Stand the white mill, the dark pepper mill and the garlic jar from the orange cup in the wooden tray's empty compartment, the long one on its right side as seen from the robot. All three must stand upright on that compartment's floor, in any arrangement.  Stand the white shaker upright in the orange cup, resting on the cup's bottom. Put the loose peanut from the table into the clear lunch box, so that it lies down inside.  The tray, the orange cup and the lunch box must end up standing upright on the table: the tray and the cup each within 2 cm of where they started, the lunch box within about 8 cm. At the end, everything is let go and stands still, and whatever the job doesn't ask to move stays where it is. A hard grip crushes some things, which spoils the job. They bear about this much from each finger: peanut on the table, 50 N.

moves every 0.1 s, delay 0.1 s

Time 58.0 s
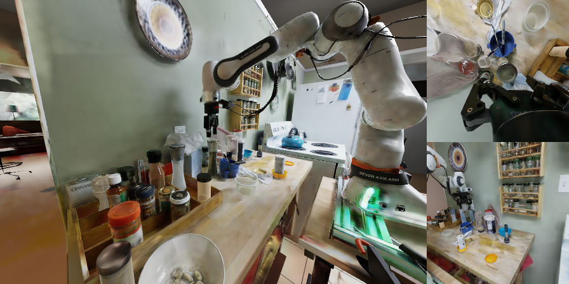C511 R500529427504600500466502406088e607428391

R499496497499498503500
R499495497499498503500
R499496497499498503500
R499496497499499503500
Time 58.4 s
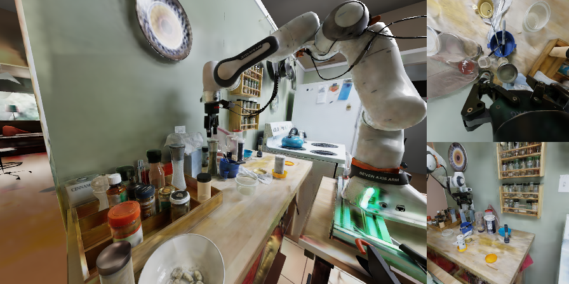C511 R500529426503600500467501406088e608428391

R500497498
hold
hold
hold
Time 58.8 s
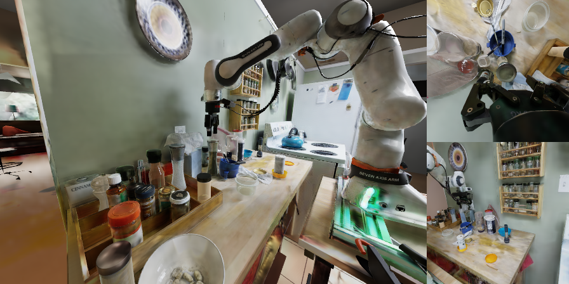C511 R500528426501600500467500405088e609427390

hold
hold
hold
hold
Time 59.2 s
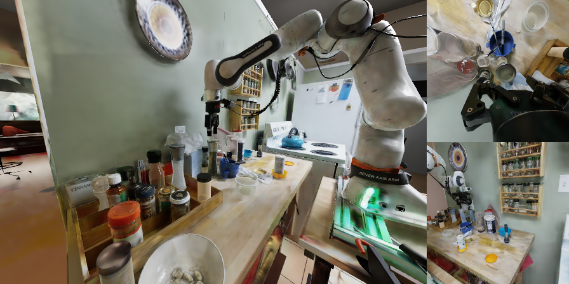C511 R500528426501600500468500405088e609427390

hold
R499508502
R499516504
R499526505
R499534505
R499534505
R499530505
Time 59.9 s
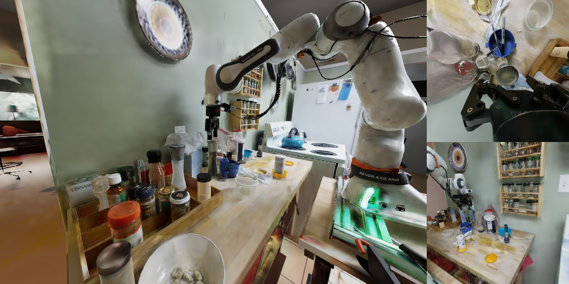C511 R500535426500600498467498406088e608428392

R499520505
R499511506
R499504506503499499460
R499502506503499499460
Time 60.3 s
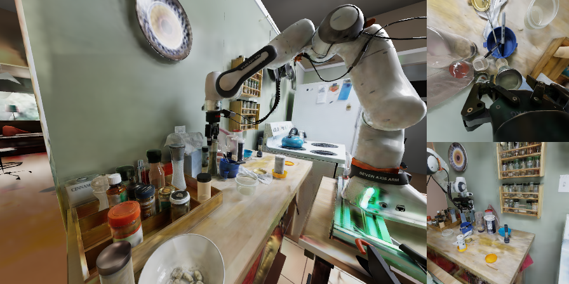C511 R500539426500600497467497406087e607429393

R499502506503499499460
R499502505502500499460
R498502503502500499460
R498502503502500499460
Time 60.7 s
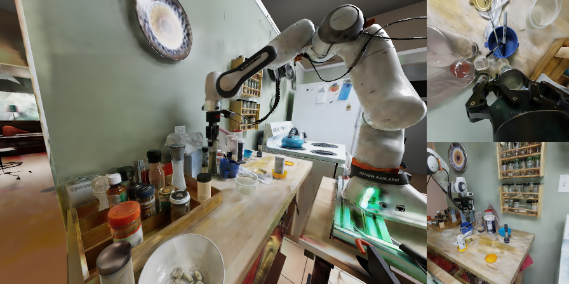C511 R500539427500600498468498405064e607429393

R498502503501500499460
R499502503
R499502503
R499502503
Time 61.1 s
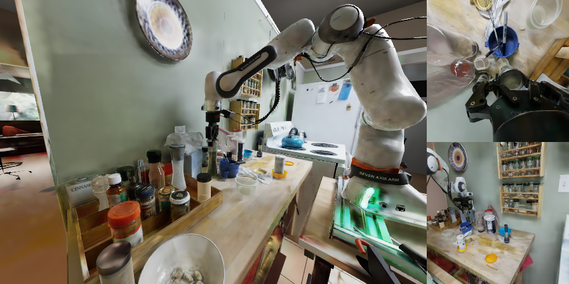C511 R500539427500600499468499405064e606429393

R500502503
R500493501
R501484499
R498472487
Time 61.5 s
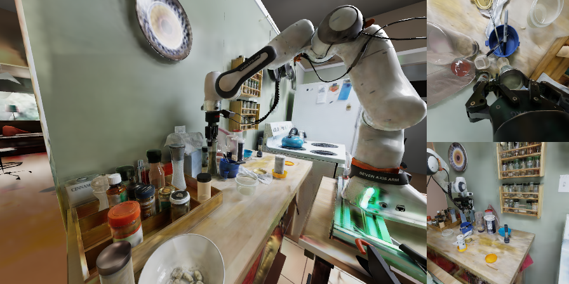C511 R499539427500600499468499405064e606430393

R496460474
R493455461
R493453452
R495455449
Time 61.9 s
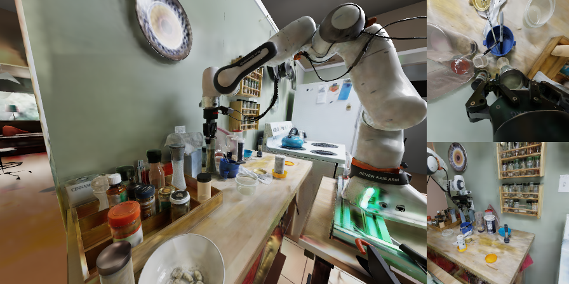C511 R496533421501600500468500405064e606429391

R497459448
R499462449
R499464449
R501470462
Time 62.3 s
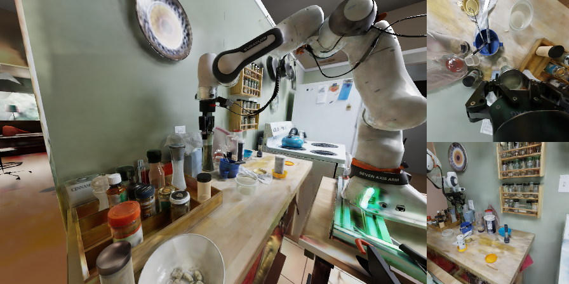C511 R493526408501600501468501405064e607427386

R501472461
R500472458
R498472452
R499474459
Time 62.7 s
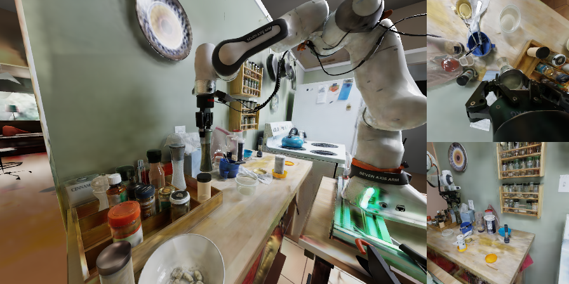C511 R491523398501600501468501405064e607426383

R495477458
R492480458
R488482454
R489484462
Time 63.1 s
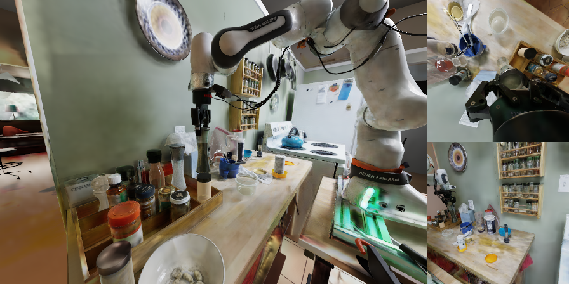C511 R489520388500600500468500405064e606426381

R486490466
R485494472
R484496475
R485496476
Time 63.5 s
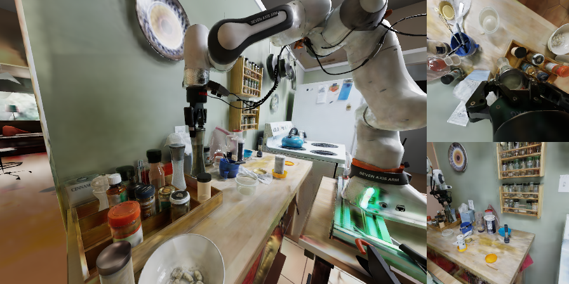C511 R484521379500600501468501405064e602428380

R488493479
R491493483
R494492486
R496493488
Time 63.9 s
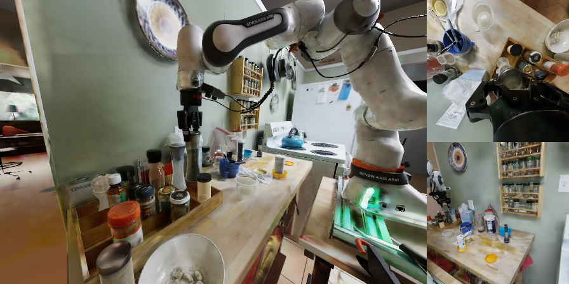C511 R480523375500600500468500405064e598431380

R497493488
R497493488
R497493488
R497491489
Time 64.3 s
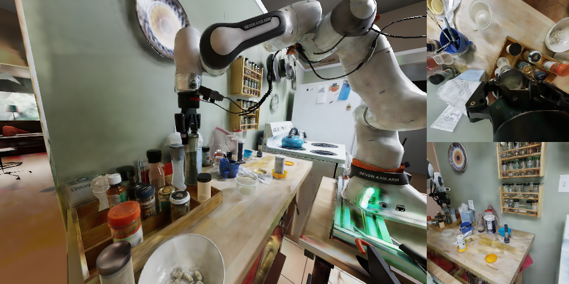C511 R479526373501600500467501405064e596433380

R498489491
R499487492
R500486493
R501486493
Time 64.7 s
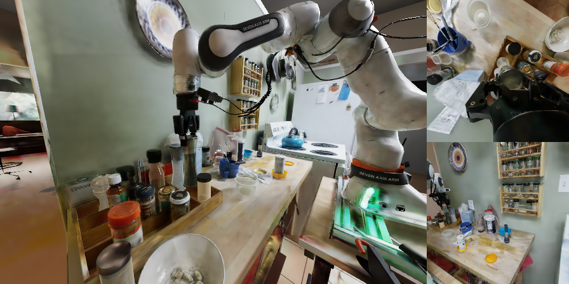C511 R478526372501600500467500405064e595434380

R502487493
R503490495
R504494497
R504497499
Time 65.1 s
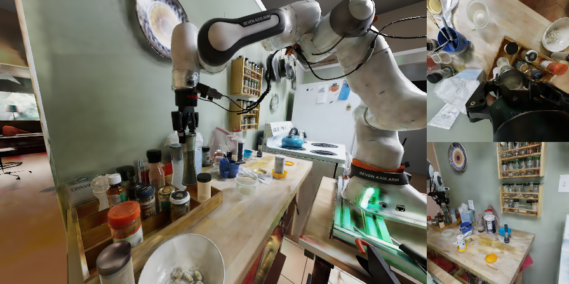C511 R478524371501600500468500405064e595434380

R504499500
R503500500
R503500500
R503500499
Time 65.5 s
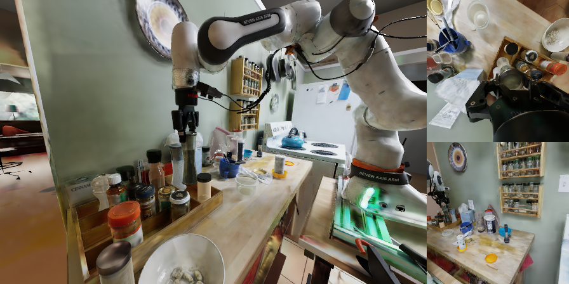C511 R478523371501600500467500405064e595433380

R503500499
R503501499
R502501499
hold
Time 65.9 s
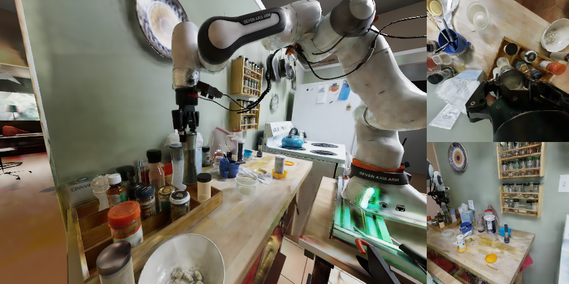C511 R478523371501600499467499406064e596433380

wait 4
R497503501
R495505501
R494507501500500502490
R492510501
R490511501
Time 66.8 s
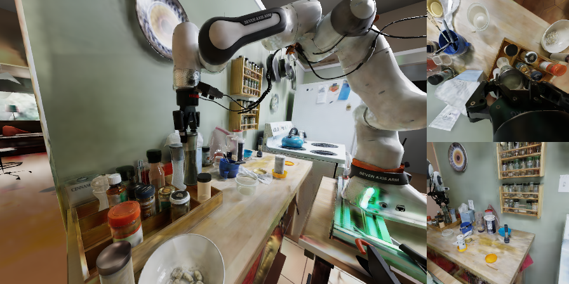C511 R479524371502600499467500406064e596433380

R490513501
R490514501
R490515501
R491516502
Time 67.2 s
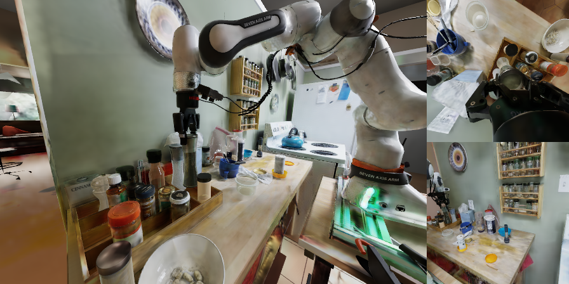C511 R479526370501600499467499406064e596433380

R491516502
R491515502
R491515502
R491515502
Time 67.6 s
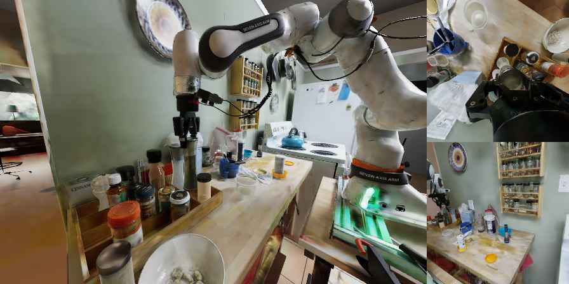C511 R479529370501600498467499406064e595434381

R490516503
R490516503
R490517503
R491517503
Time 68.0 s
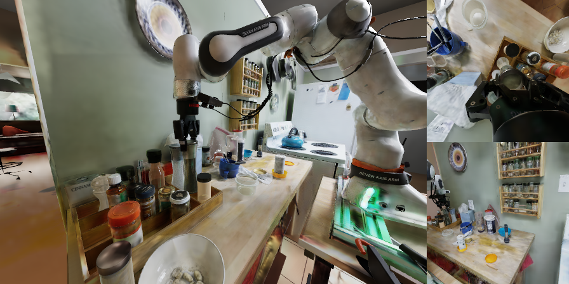C511 R479531370501600497467498406064e594434381

R491514503
R491513503502499502490
R491513503503499502490
R490514503503499502490
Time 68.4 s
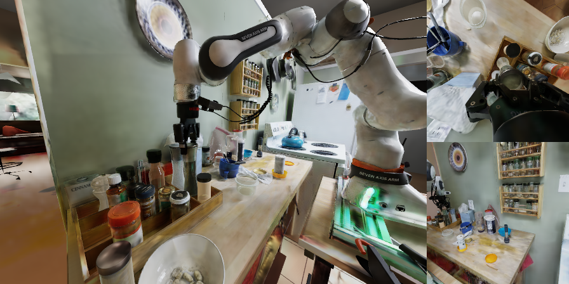C511 R479534370501600497467498406064e594435381

R490515503503500502490
R490516504503500502490
R490516504503500502490
R490517504503500502490
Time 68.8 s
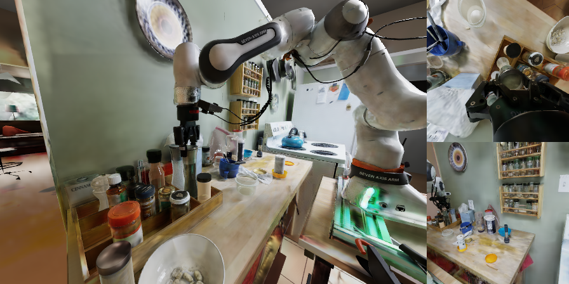C511 R479536370501600497467497406064e593436381

R490516503503500502490
R490516503503500502490
R491519503503500502490
R491522503503500502490
R491524503503500502490
R500500500500500500490
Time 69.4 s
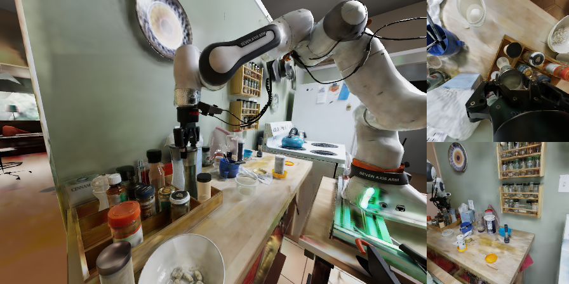C511 R479537370501600497467497406064e593436382

hold
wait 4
R500500499500500500524
R500500499500500500524
R500500500500500500524
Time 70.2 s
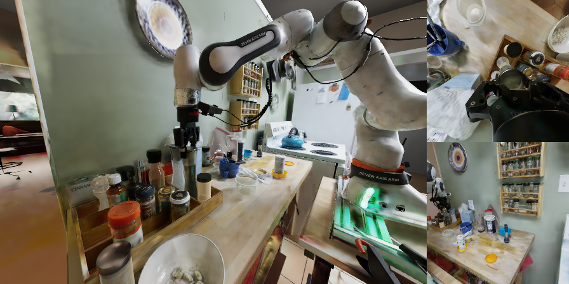C511 R478537370501600497467497406072e593436382

R500501500500500500516
R501504500500500499507
R501506500
R501506500
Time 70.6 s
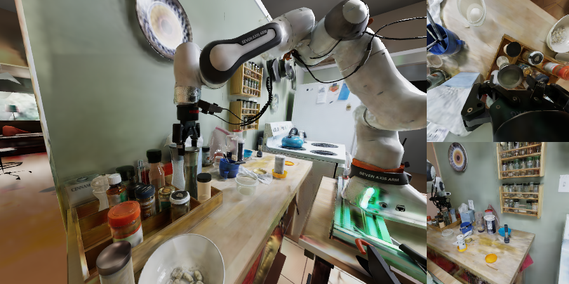C511 R478536370500600497467497406088e594435381

R500505500
R499504500
R498503500
R498502500
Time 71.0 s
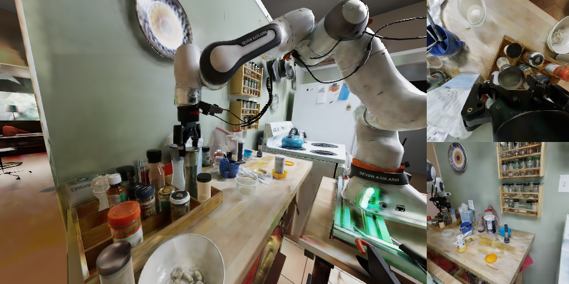C511 R479537370501600497467497406088e593435382

R498501501
R500492500
R502483500
R515475497
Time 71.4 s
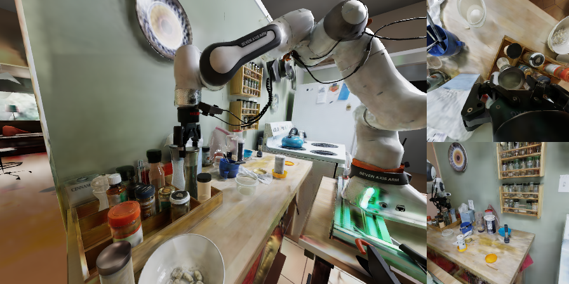C511 R479537370501600497467497406088e594435381

R529469493
R542473492500506500500
R553480493501512500500
R553489497502519500460
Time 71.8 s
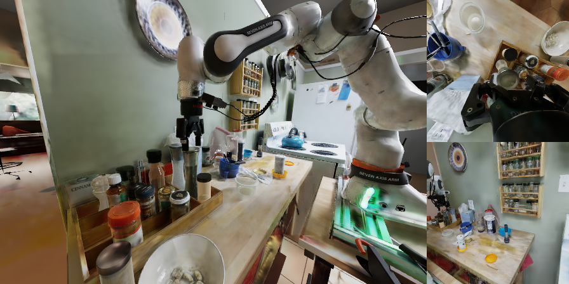C511 R484531368502600495464496407088e598431380

R549496499503523501460
R541502501503526502460
R535505503503527502460
R531507505502528503460
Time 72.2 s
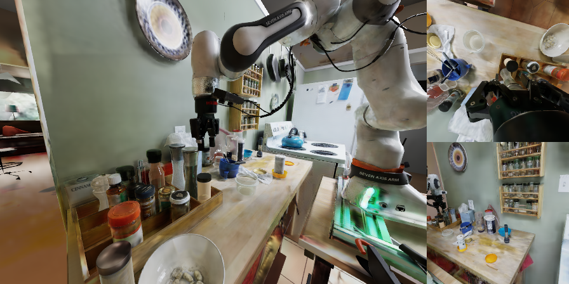C511 R497530366503600496443498418054e608424376

R527507507502528503460
R525507508502528503460
R524507508502528503466
R522507507502528503476
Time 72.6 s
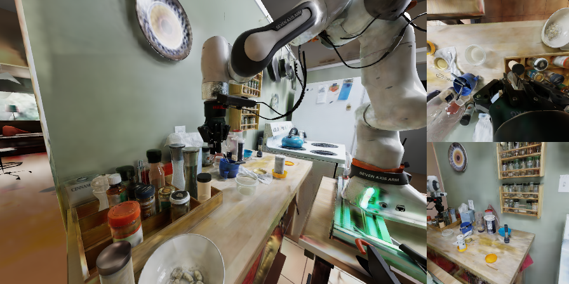C511 R504533368503600496423500437014e613422374

R521507507502528503486
R520507507502528503500
R520508507502528503500
R520508508502528503500
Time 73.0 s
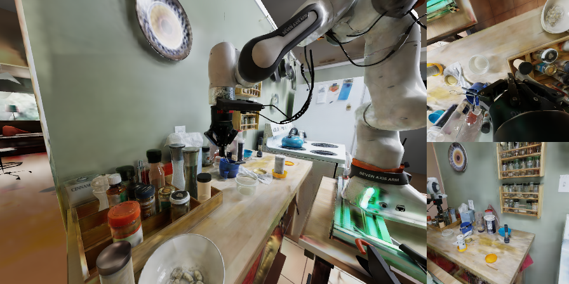C511 R510536369503600496408501460000e617420373

R519509508502528503500
R519509508502527503500
R519509508502527503500
R519510507502528503500
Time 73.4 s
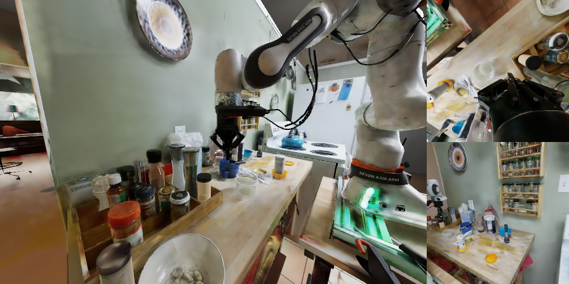C511 R514540371502600497402502483000e619419372

R519510508502528503500
R520511508502528503500
R521512509502528503500
R523514510502528503500
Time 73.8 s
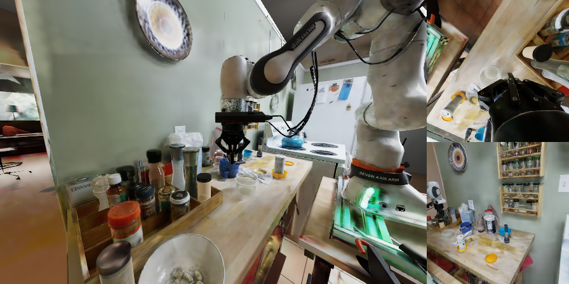C511 R520545373502600498401503513000e621419372

R525516510502527503500
R526517511501521503500
R525517510501515503500
R522514510501510503500
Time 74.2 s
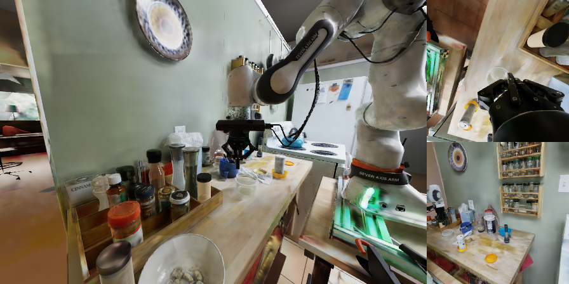C511 R527551376503600498406503535000e622418372

R518511508502507504500
R512506505502504504500
R510504504501503504500
R508503504501502503500
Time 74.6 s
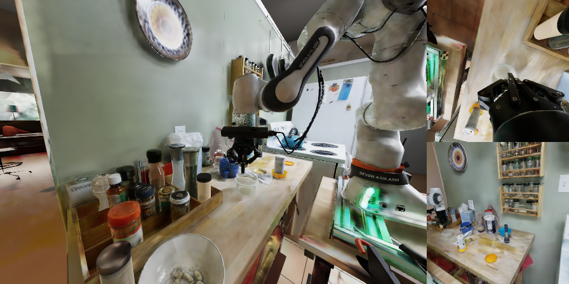C511 R531556378502600498408503539000e623418372

R507503504501502503500
R506504504501501503500
R506504504501501504500
R506505504501501503500
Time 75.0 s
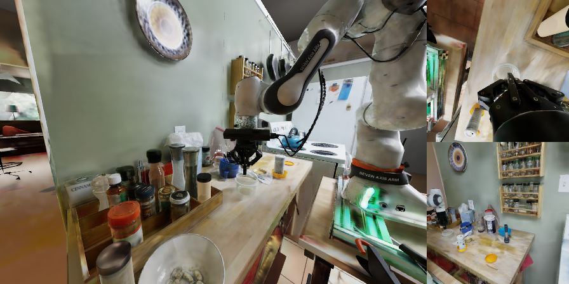C511 R533557378502600498408503540000e623418372

R505504504501500503500
R503501503501500503500
R501499502501500503500
R500498502501500503500
